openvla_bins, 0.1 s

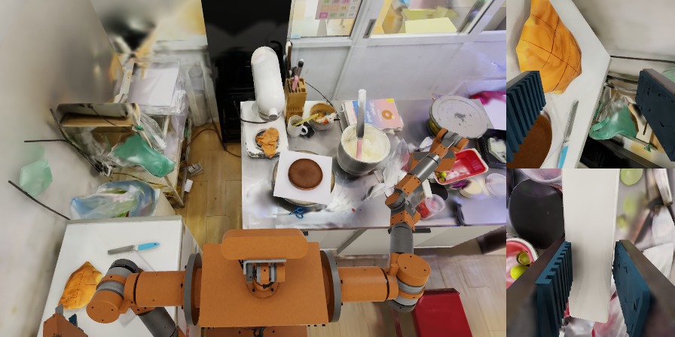R 764 37 1325, 23 57 79, -97 6 23, 24. L -652 509 1037, -53 -31 79, -34 -77 -54, 60. Camera 1368, 1 -48 -88

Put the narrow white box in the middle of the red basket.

136 123 128 126 122 99 37 128 128 128 128 128 128 172
